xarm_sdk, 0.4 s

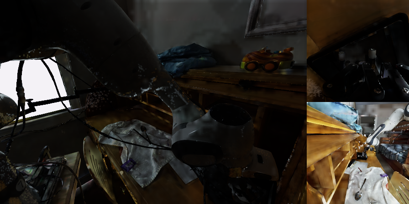R 686 -212 52, 34 6 -94, 2 100 8, 13. Camera 357 -394 490, 32 88 -35, 93 -36 -6
arm.set_servo_cartesian([685.6, -212.5, 52.1, 175.4, 19.7, 177.1])
arm.set_gripper_position(139)

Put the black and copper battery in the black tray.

arm.set_servo_cartesian([693.6, -215.0, 44.3, 175.3, 21.3, 177.1])
arm.set_gripper_position(0)
